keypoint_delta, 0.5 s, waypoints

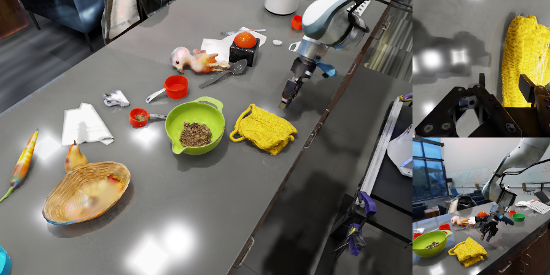R 272 693 667, -34 82 -46, -48 -58 -66, 52. Camera 743, 0 80 61, 100 0 0

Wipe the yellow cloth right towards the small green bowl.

R493514494504503503500497497
